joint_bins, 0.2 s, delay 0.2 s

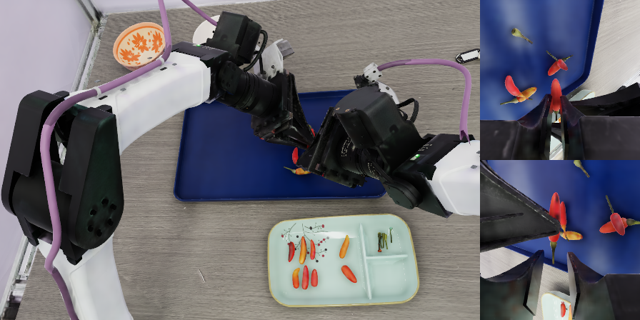R joints 43 107 59 6 -1 56, 323 47 61, 53 54 -66, -2 -77 -64, 27. L joints -19 118 83 -33 35 -29, 366 57 64, 10 -64 -76, 1 -76 64, 10. Camera 0 0 704, 44 22 -87, 10 -97 -20

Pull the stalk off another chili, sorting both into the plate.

128 128 128 129 129 128 71 128 128 128 128 128 128 22
